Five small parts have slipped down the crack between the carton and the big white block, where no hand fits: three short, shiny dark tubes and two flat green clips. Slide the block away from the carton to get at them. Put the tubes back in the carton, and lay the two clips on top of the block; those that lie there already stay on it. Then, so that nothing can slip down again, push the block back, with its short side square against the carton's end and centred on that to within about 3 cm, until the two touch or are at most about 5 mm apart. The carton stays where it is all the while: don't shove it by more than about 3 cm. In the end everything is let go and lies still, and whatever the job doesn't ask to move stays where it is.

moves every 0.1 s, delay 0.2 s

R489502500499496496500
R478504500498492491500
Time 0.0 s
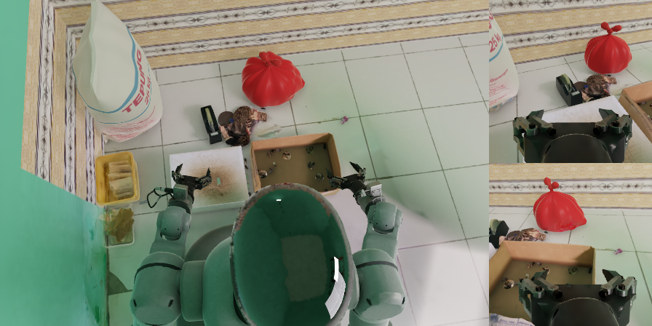C572 R591821353476562575596505526097e583768211 L456820354515559579599495484097e438763204

R468503501497489489500
R464503501497488488500e528494506
R462503502498486488500e530495510
R461504499497485488500
R461504500497485488500
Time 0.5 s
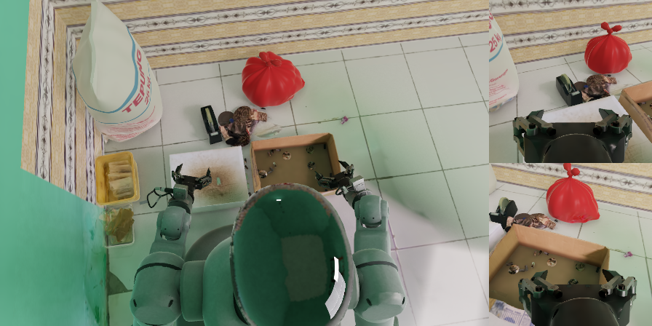C572 R579824353477570568591491540097e589767213 L456820354515559579599495484097e438763204

R461503501497485489500
R462504500497485490500
R462505499497484490500e506506526
R462506499497484490500e491511525
R461505500497485491500
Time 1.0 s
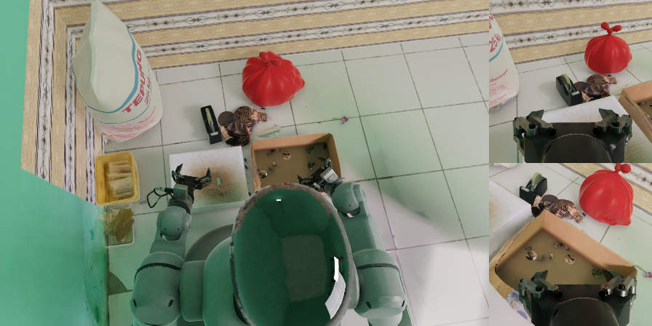C572 R559827353477580556571475566097e599768225 L456820354515559579599495484097e438763204

R461506499496485492500
R461506500497484492500
R462507500497484493500
R463508498496484493500e487508530
R465508499496484492500e482508529
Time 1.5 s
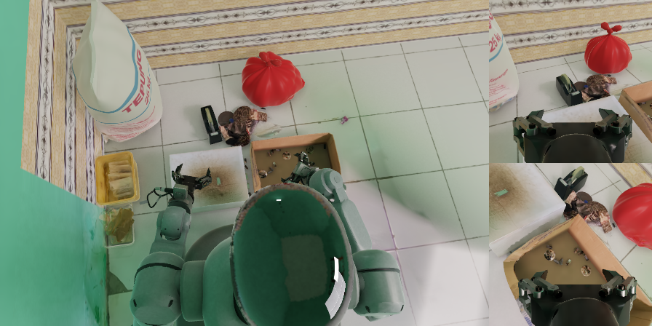C572 R542829354476586545549470582097e595772238 L456820354515559579599495484097e438763204

R461506499496484494500
R462506499497483495500
R465508499497483494500e485503531
R478506499497490496500e484503517
R479504499498492498500
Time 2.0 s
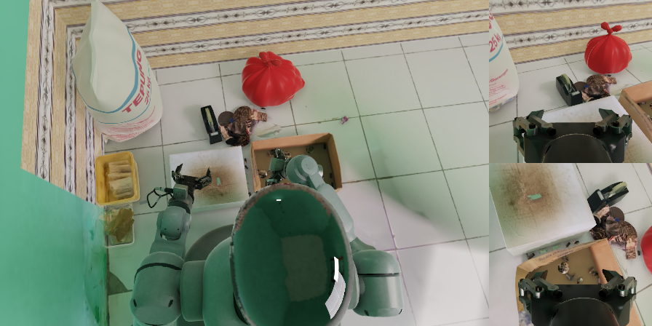C572 R525832354476591533519471594097e591774254 L456820354515559579599495484097e438763204

R481504499498490498500
R480504499498490498500
R486504500498493498500
R489503499498495498500
R490502500499495498500
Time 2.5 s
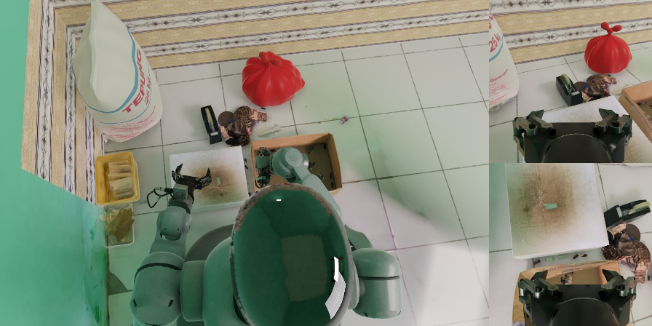C572 R515834354475593525501475597097e586775263 L456820354515559579599495484097e438763204

R491502500499495499500
R492502500499496499500e504496513
R493502500499497499500e505496513
R495503500500496498500
R496504499499497499500
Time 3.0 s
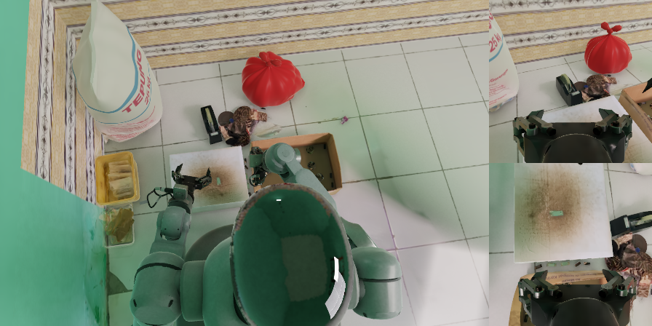C572 R509835354474594521493477597097e584774269 L456820354515559579599495484097e438763204

R498502500
Re503498504
hold
hold
hold
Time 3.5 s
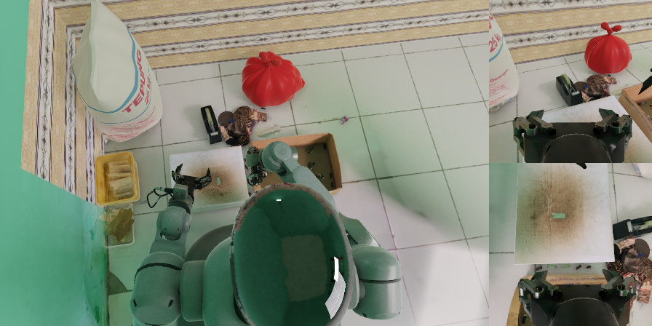C572 R508835354474595519490478597097e584773272 L456820354515559579599495484097e438763204

hold
hold
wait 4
R499511500498499499500
R499522500496499497500
R498532500494500496500
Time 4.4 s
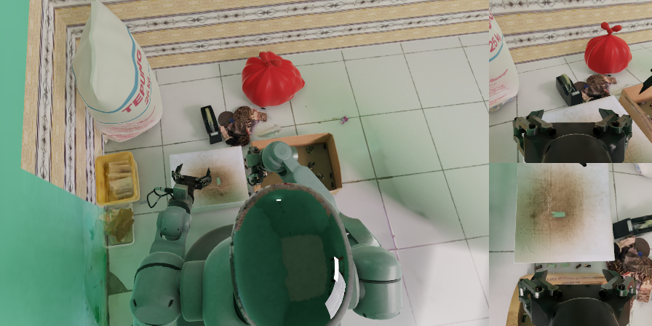C572 R508836355475595519490478597097e585773273 L456820354515559579599495484097e438763204

R496536500494500497500
R497524499496500498500e497496512
R498522497e502497508
R501526500
R497526496
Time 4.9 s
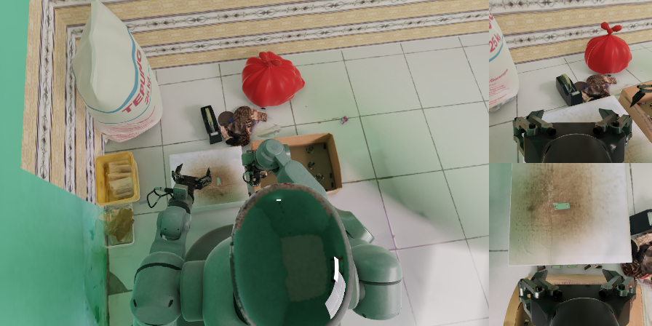C572 R507849355479597512489486598097e580772278 L456820354515559579599495484097e438763204

R488518494
R475508493499499502500
R469503493499499503500
R477500494e494499505
R478498495500499502500e496498506
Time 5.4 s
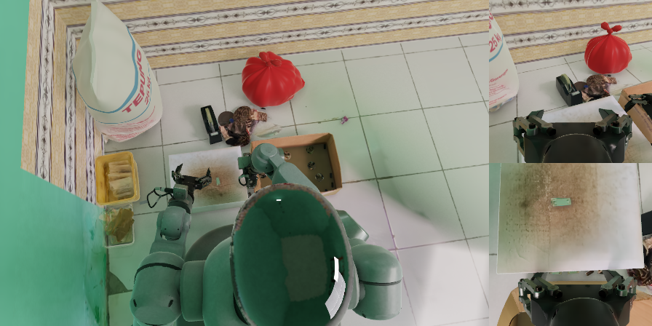C572 R503858355479597512489486598097e576772279 L456820354515559579599495484097e438763204

R481499497500499502500
R479500495
R481499496
R484498497500499502500
R487499498
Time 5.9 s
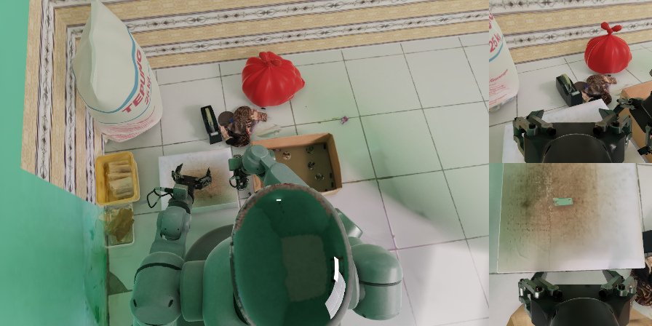C572 R493858353476596511489486598097e572772281 L456820354515559579599495484097e438763204

R488499497
R488499497500499502500e499498505
R489499498e500498505
R492500498
R493500498
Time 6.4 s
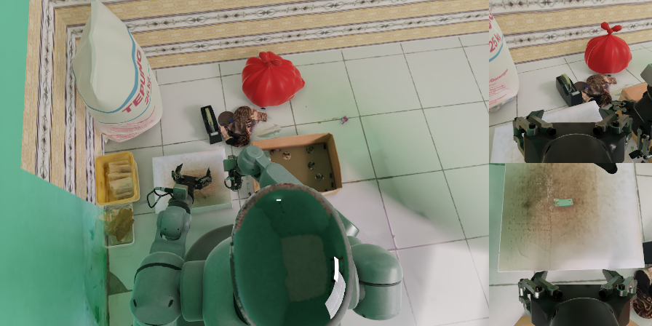C572 R488858352473596511488486598097e570772281 L456820354515559579599495484097e438763204

R494499498
R495499499
R497499499
R497499499
R497498499
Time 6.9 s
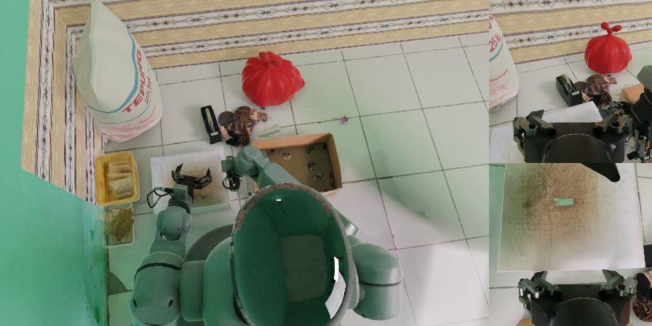C572 R486858352474596511488486598097e569772282 L456820354515559579599495484097e438763204

R497499499
R497499499
R498499499
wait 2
R509504494499500495460 L490504498498496495500
R519510488498499490460 L480508495495492490500
R526514485497499486460 L473510494494491489500e491498500
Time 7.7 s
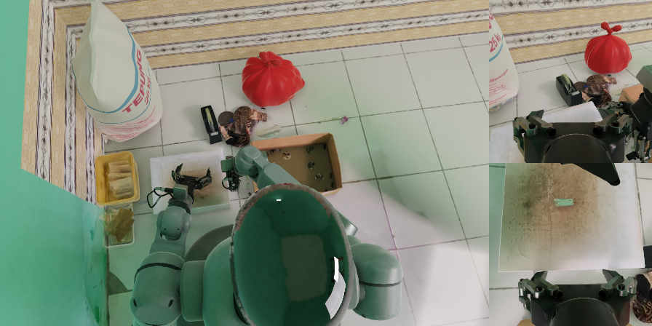C572 R486858351475596510488486598092e569772282 L456820354516559579599493485097e438763204

R531516485497499484464 L473510494495491488500e485496501
R524512489498499488476 L478509495496493493500
R523512487498499488487 L479510494495492493500
R527514486497499486500 L478509494495491490500e489497502
R522512488497498488500 L480506497496493492500e480495502
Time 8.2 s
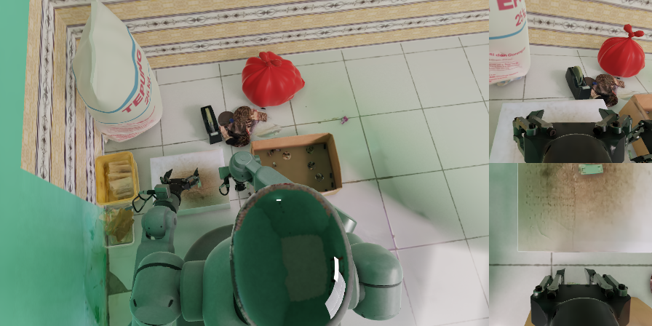C572 R497864344496600505484494599033e569770285 L445825351516563576597475501097e436762204

R519510491498499490500 L479507496496494494500
R518509492499500491500 L482508495496493492500
R515509490498500493500 L481507496496493493500e489497502
R510506492498500495500 L488505498497495495500e480494502
R506503498 L489504498498497498500
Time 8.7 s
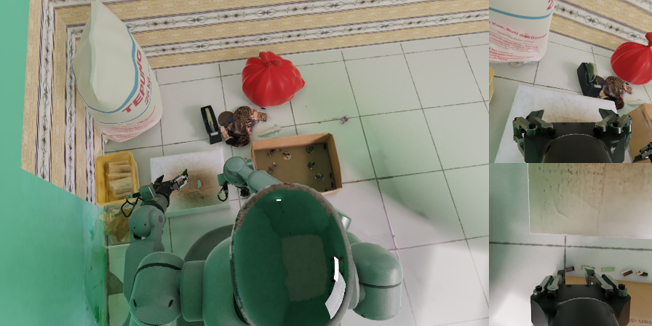C572 R507869338515599502481501598032e565770286 L436829349516567573590460516097e433762205

R502502500 L492505497498497497500
R503501500 L491504497498496497500e484493500
R504501500 L492504498498496497500e478491501
R503501500 L493504497498498498500
R503501501 L494504497498498497500
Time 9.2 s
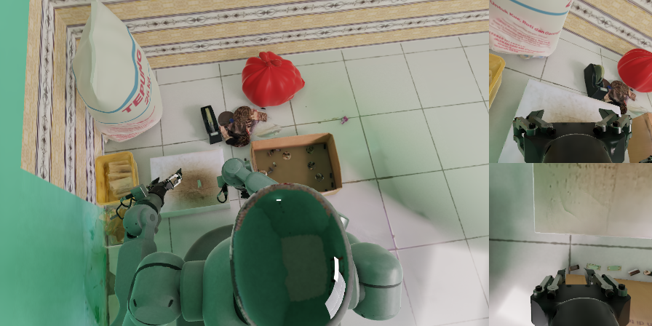C572 R508870337518598501481503598032e564770286 L432830348515568572586455525097e426759206

R503501501 L492503497498498498500e483491501
R502501500 L495502499e483491501
L498502498
L501502498
hold
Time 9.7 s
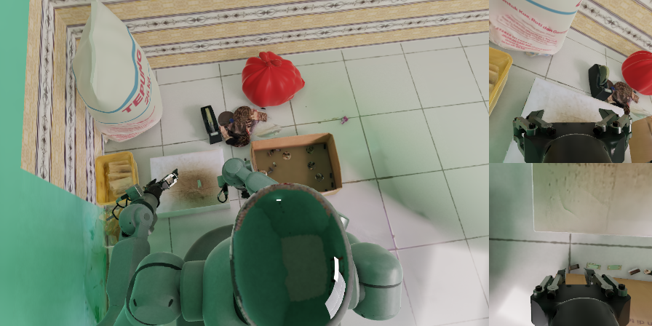C572 R508870337518598501481503598032e564770286 L429831347515569570584453528097e420756207

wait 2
R501505500
R502509500
R502510498
R500508498
R499507498
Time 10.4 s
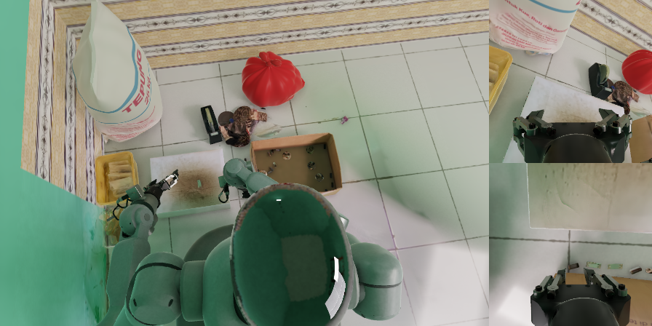C572 R510872338518598501482503598032e564770285 L429832347515570570584453528097e420756207

R499507498
R499507498
R500506499
R500503500
R498500501
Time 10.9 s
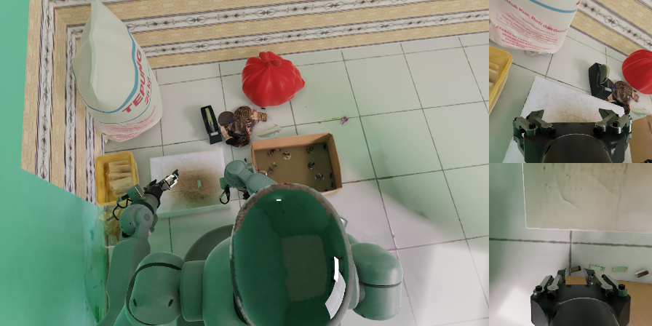C572 R510876337518598500482503598032e563771285 L429832347515570570584453528097e420756207

R497499500
R498499501
R498499501
R498499501
R498499500
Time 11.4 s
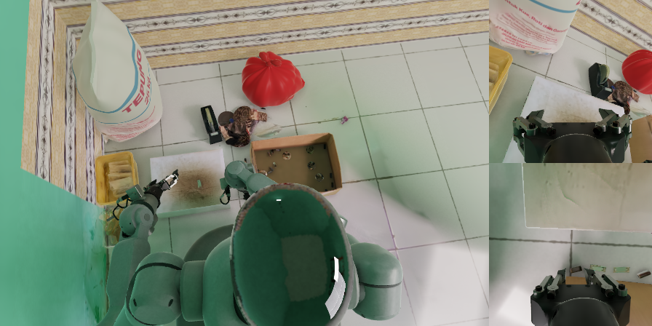C572 R510876337518598500481503598032e563770285 L429832347515570570584453528097e420756207

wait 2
R499499500500500501469
R499500500500500501469
R501500500500500500480
R502501500500500500481
R501501500500500500481
R501500500500500500481
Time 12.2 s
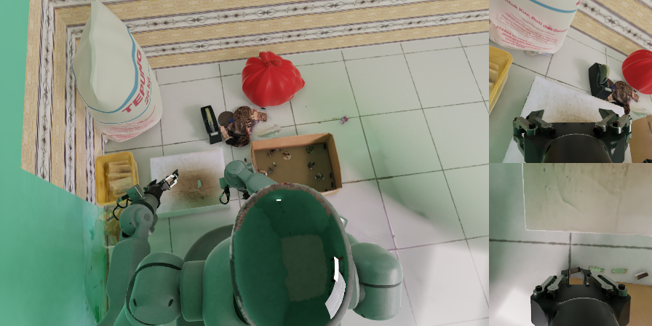C572 R510876337517598501481503598020e563770285 L429832347515570570584453528097e420756207

R498489499
R496478500
R493464504502499504490
R492455507504499507490
R493453508507500512490
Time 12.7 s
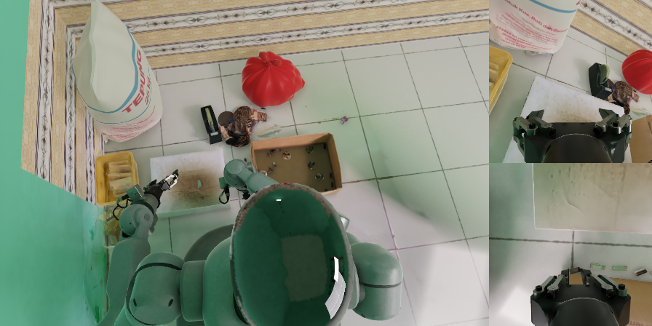C572 R509870336517599500481503598020e566770285 L429832347515570570584453528097e420756207

R493454508508501516490
R502455512508501516490
R508455516508500516490e535503473
R519467518506500511490e529501477
R528480519504501507490
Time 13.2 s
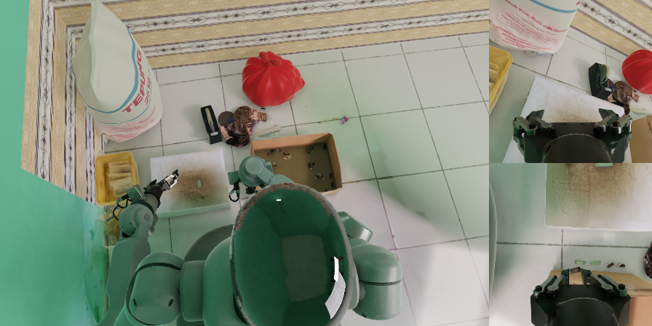C572 R507848340494599511482488598020e582772277 L429832347515570570584453528097e420756207

R530487519503501504490
R532496517
R533502518
R533505516
R530515514499503498490
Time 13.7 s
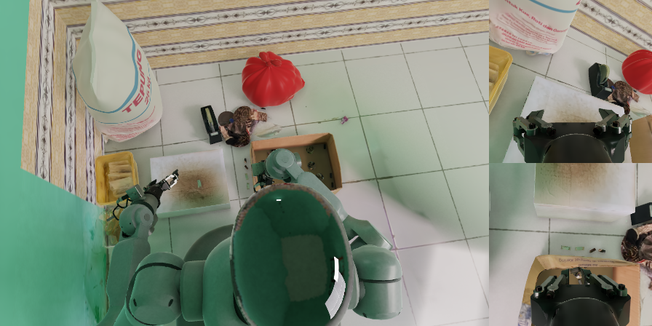C572 R520840348484597517483481597020e593771271 L429832347515570570584453528097e420756207

R526523512498503497490
R521524508498502497490
R515527506498503497490
R510533503497503497490
R506531500497503497490
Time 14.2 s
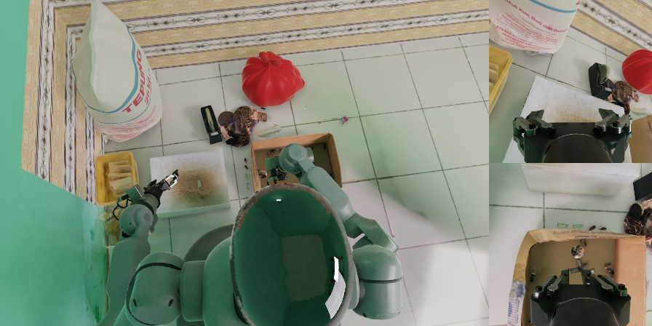C572 R533849353488598515486483598020e596770272 L429832347515570570584453528097e420756207

R504529500497503497490
R503527500498502497490
R503523500498502498490
R502519499498501498490
R501512501
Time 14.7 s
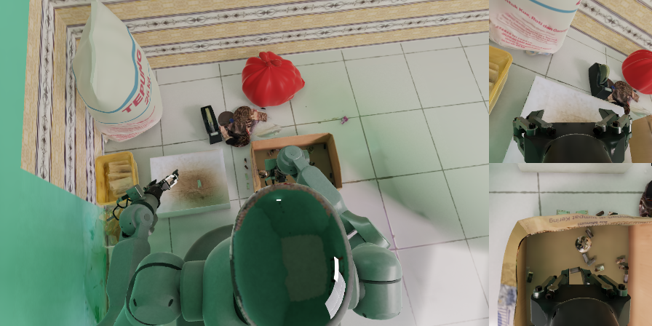C572 R536864354494599511490488599020e591771273 L429832347515570570584453528097e420756207

R500510501
R500510501500501499490
R500509500
R500507500499501499490
R501507501
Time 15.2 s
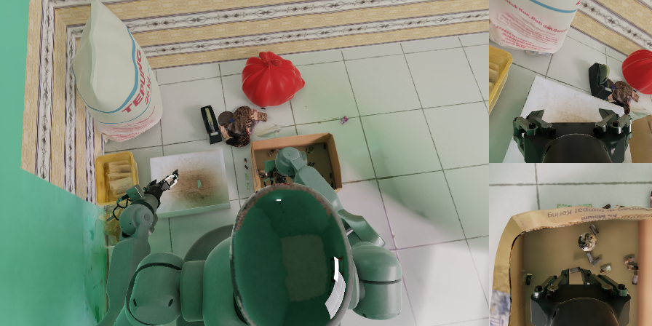C572 R537870354496599510491490599020e588772275 L429832347515570570584453528097e420756207

R500507501
R500507500
R499504500
R499501500e501498505
Re501498505
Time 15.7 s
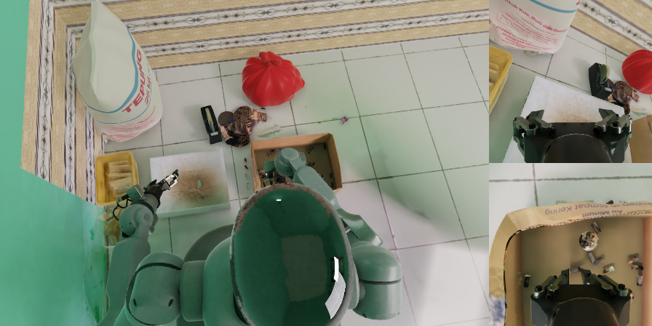C572 R538874354497600509492490599020e586772275 L429832347515570570584453528097e420756207

R502500502
hold
hold
hold
hold
hold
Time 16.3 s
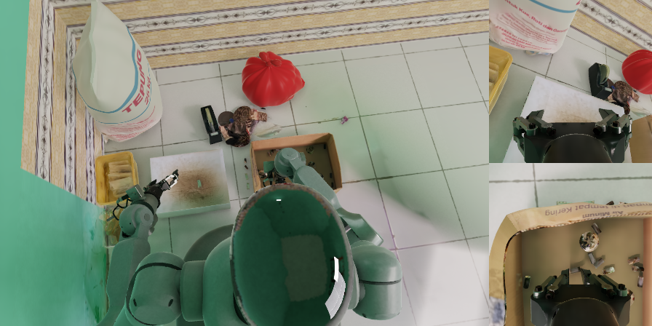C572 R538874354497600509492491599020e587771276 L429832347515570570584453528097e420756207

hold
R500499500500501499514
R500499500500501499512
R496487499500499502509
R493475499501497503500
R492458501504496504500
R491447500505496505500
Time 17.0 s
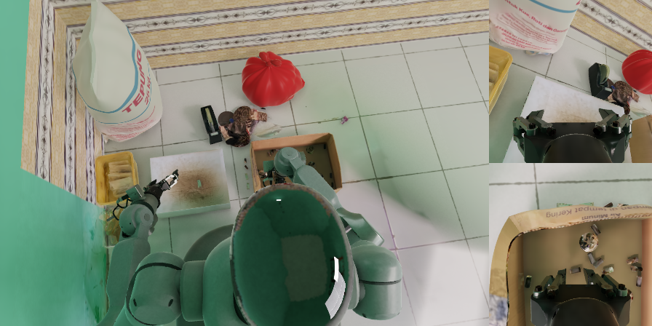C572 R537871354496599509491490599031e588771276 L429832347515570570584453528097e420756207

R485443502505496506500
R480443504505496506500
R473460506504497504500
R469476509503498502500
R464485507
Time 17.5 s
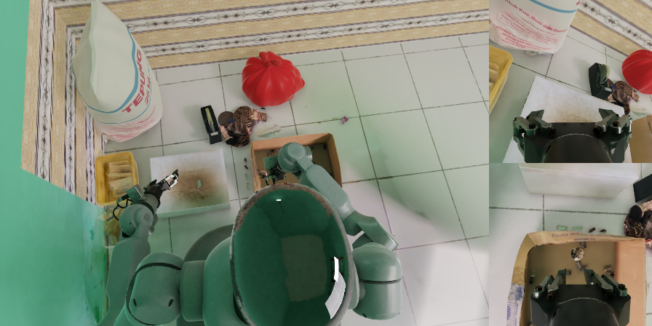C572 R530846354487598515485483597031e595769274 L429832347515570570584453528097e420756207

R475491503
R475499504
R471504507
R462504508
R474503504
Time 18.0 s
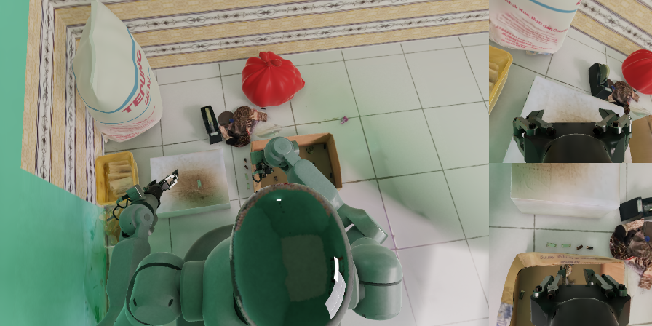C572 R517841358486597517484481597031e588769280 L429832347515570570584453528097e420756207

R484515504500502498500e484498511
R488527508500504495500e479498512
R486534507499504494500
R490521502499502497500
R498521501499502496500
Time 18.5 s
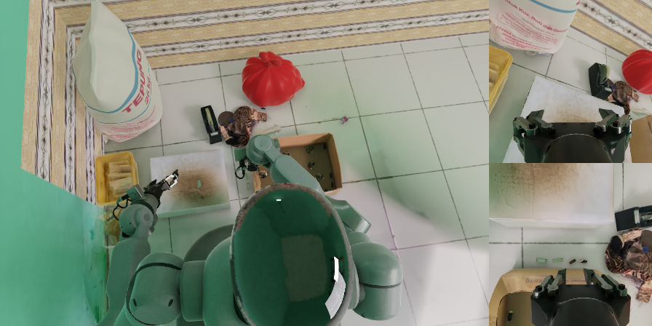C572 R506848363490598518486481597031e577769286 L429832347515570570584453528097e420756207

R503526504500504495500
R502528501500504495500
R501523501500503496500
R501516501499502497500
R501512501
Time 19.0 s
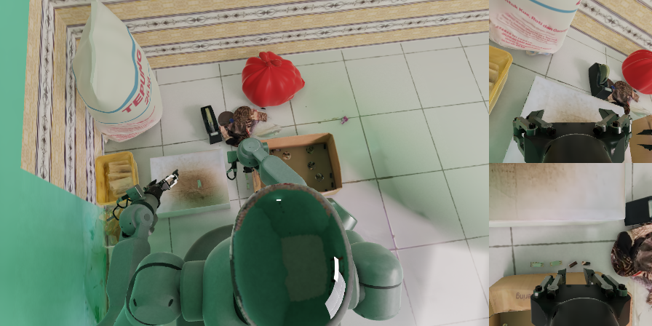C572 R505861365498598518490481598031e568769288 L429832347515570570584453528097e420756207

R501510502500501498500
R501510500
R500508501500502498500
R501507501
R500506500
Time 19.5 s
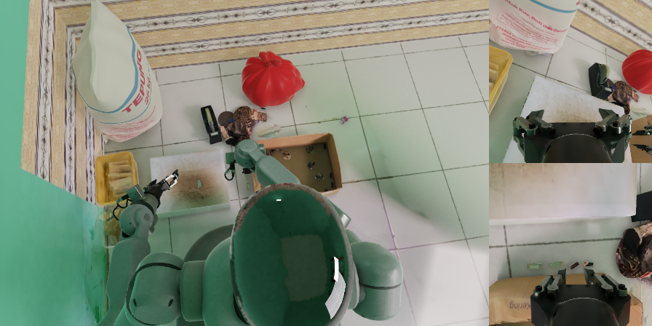C572 R506867366501598518491482598031e564769289 L429832347515570570584453528097e420756207

R501507500500501499500
R501506500
R501503501
hold
hold
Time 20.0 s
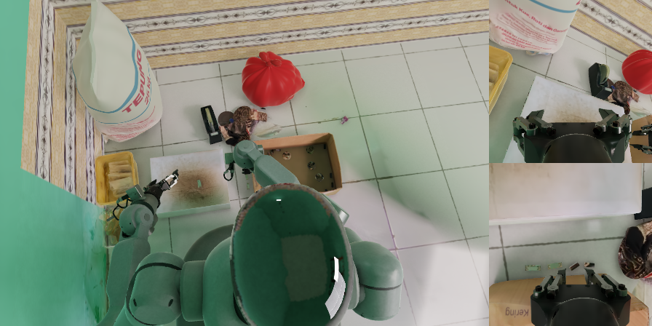C572 R506870366503598518492482598031e562767291 L429832347515570570584453528097e420756207

hold
hold
R500505501
R500509501
R502510501500501499500
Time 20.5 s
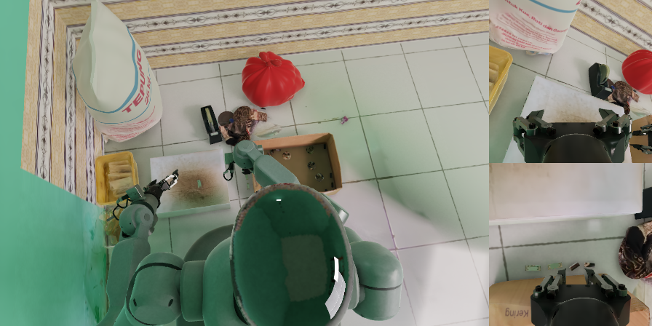C572 R505870366502598518492482598031e562767292 L429832347515570570584453528097e420756207

R502509501
R503508502
R502508502500500500500
R502508501
R502506501
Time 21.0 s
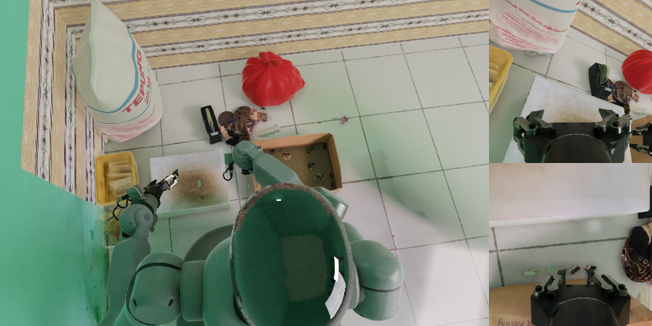C572 R505874367503598518494482598031e562764296 L429832347515570570584453528097e420756207

R501503500
hold
hold
hold
hold
